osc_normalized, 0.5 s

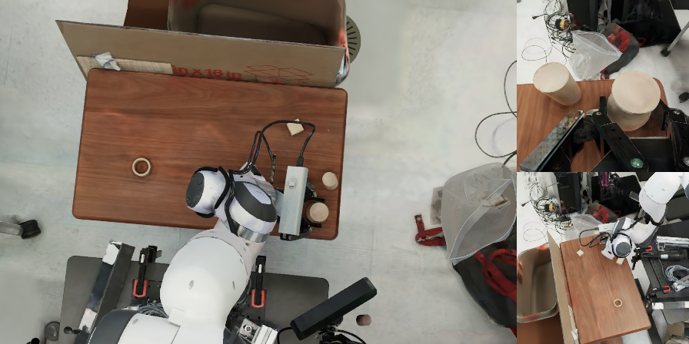R 488 -228 17, 0 -74 -68, -100 0 1, 53. Camera 420 -106 1411, 10 1 -99, 13 -99 0

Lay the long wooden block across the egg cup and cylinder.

[0.000, 0.011, 0.063, 0.005, -0.011, 0.002, -0.45]
